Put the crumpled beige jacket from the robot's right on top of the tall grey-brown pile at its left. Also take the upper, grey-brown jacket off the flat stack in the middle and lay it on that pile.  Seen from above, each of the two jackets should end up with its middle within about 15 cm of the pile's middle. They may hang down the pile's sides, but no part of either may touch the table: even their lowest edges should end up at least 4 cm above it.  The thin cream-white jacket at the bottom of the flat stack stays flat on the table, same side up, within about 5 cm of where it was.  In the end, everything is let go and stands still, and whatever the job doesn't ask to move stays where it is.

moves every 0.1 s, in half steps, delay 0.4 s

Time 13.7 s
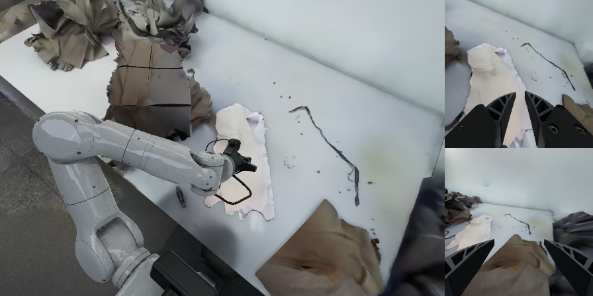C562 R594665225524528593597499475089e514677134 L525684336547573549586474456026e421606317

L586582415493518504500
L582580420498518501500
L576578423501516497500e593580495
L571580425503516496500e585590493
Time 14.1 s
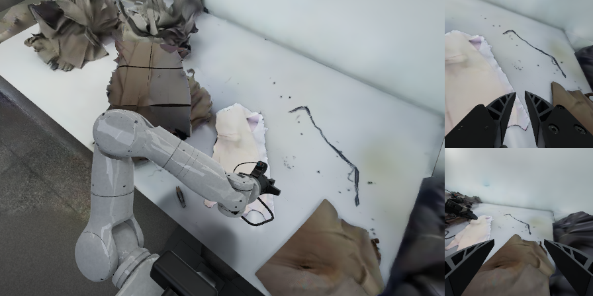C562 R594665225524528593597499475089e514677134 L545697321551575542581474447026e446613321

L565588422499514498500
L563586423501516497500
L556574431502514499500
L547566440502512499500e553562467
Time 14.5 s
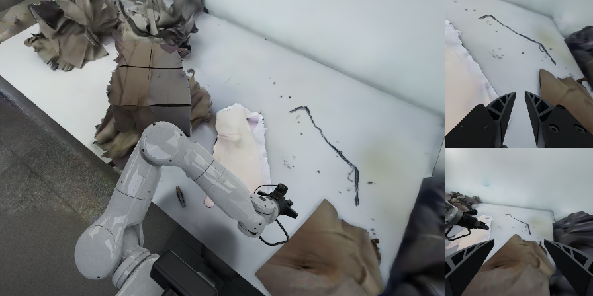C562 R594665225524528593597499475089e514677134 L563712307557574536574473438026e466626321

L536544458501508497500e533548478
L518534470498506501500
L510514485
L503504494
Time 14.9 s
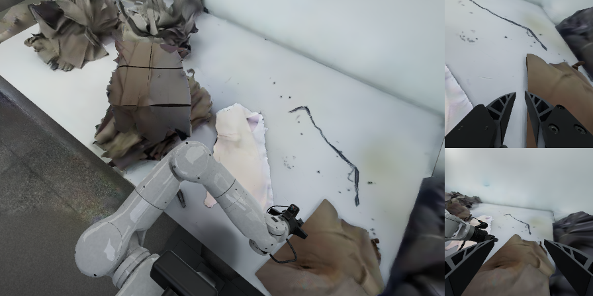C562 R594665225524528593597499475089e514677134 L575727293562572532567473431026e480639315

hold
hold
hold
L497502495
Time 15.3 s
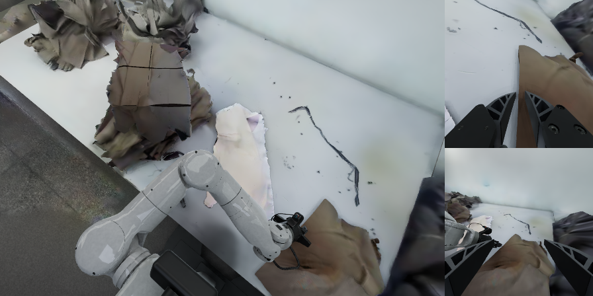C562 R594665225524528593597499475089e514677134 L579733289563572529565472429026e484645313

L495504491502504499500
L492510486502506499500
L491514484502506499500
L495520487
L499526489500504500500
L501524493
L500520496
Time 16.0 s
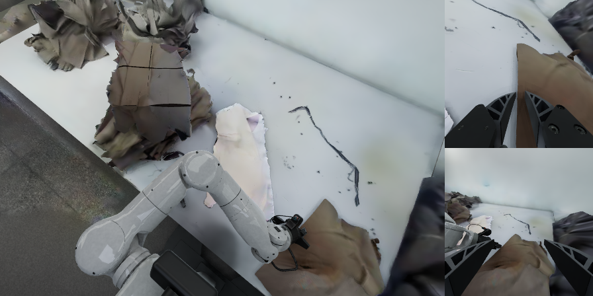C562 R594665225524528593597499475089e514677134 L578734287564571528562473427026e484646312

L502518495
L500518496
L496514497499500503474
L495510496499500503474
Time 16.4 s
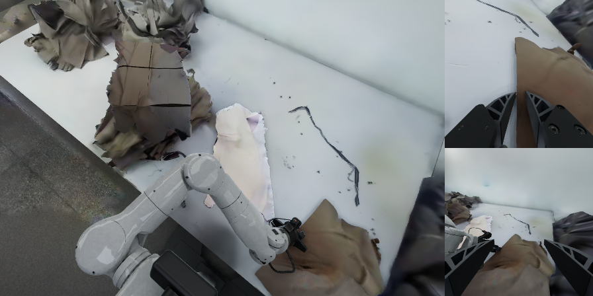C562 R594665225524528593597499475089e514677134 L578738285565571527561473425026e485648312

L495508498499500503488
L494508497499500503492
L492508498499500503492
L492508498499500503492
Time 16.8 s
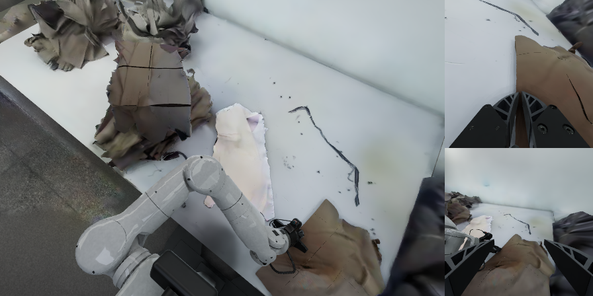C562 R594665225524528593597499475089e514677134 L579740285566570527560472425011e486649311

L495506498
L495506498
L495506498
L495506498
L495506498
L495506498
L495506498
L495506498
L497490495
L498474492
L509432486497500499492
L519396485
L526364486499500494492
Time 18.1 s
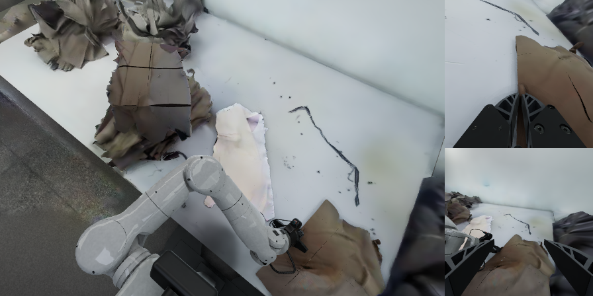C562 R594665225524528593597499475089e514677134 L579740285565571527561473425010e486648311

L528348485498500492492e480444506
L524340494498500492492e474450511
L520340503496498493492
L515338515498494492492
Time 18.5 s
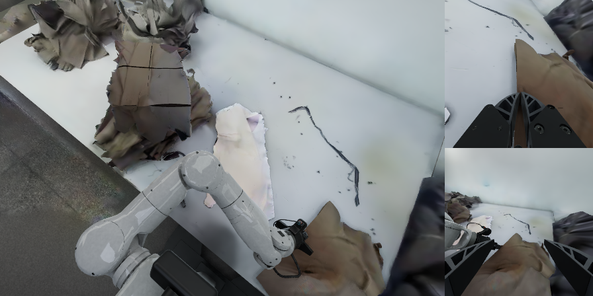C562 R594665225524528593597499475089e514677134 L579727281564573525561472426010e484642311

L514334522499494489492
L509338529497494490492e471474513
L505338538496492488492e474484514
L501346545494492489492
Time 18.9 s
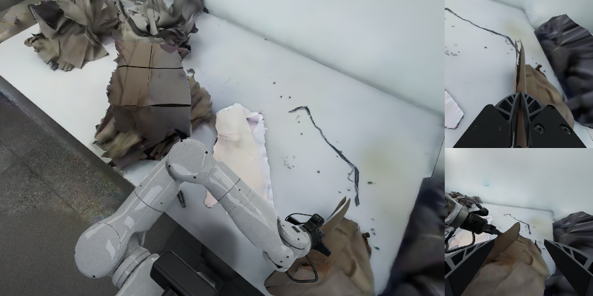C562 R594665225524528593597499475089e514677134 L582698279565573524561470427010e480632313

L496348552497490490492
L493346567502482487492
L486352576504478486492e480464493
L479362584504476486492e477468494
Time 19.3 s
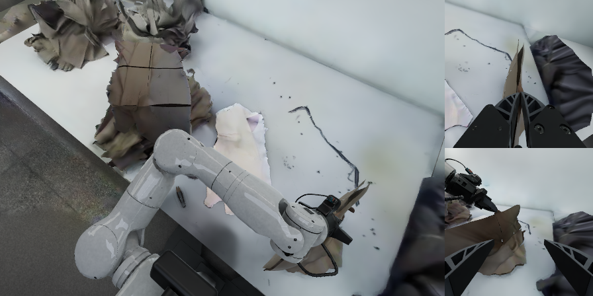C562 R594665225524528593597499475089e514677134 L582668285566571525562466430009e474624314

L474370591502474487492
L456384601506474490492
L443394605506474490492
L425416610506474494492
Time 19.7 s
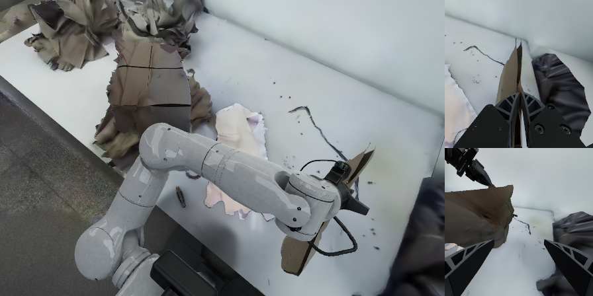C562 R594665225524528593597499475089e514677134 L580641298566567533569463437009e469617314

L412430611509474500492
L403446611510474501492
L398456610511474499492
L395462609511474499492
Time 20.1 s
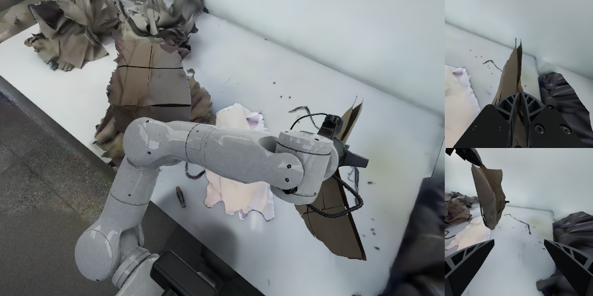C562 R594665225524528593597499475089e514677134 L570621319562563547577462449009e462611314

L392460608510476501492
L392458608510476501492
L391460606511474499492
L393464605512476501492
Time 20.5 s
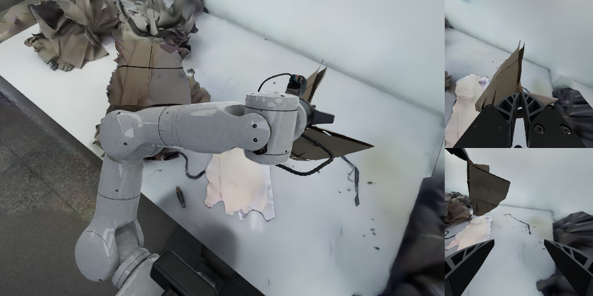C562 R594665225524528593597499475089e514677134 L551614341551561561586467461009e449608317

L393466605510478501492
L392472608507480501492
L390474609505482502492
L390478607505484502492e448502496
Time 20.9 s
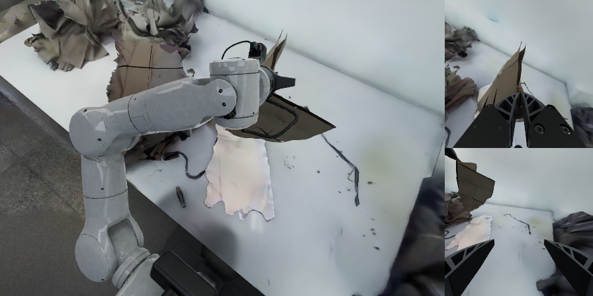C562 R594665225524528593597499475089e514677134 L530609363538558572593472474009e435606319

L390478604504484500492e451500493
L380478598505484502492
L377482593505484502492
L372490583504488500492
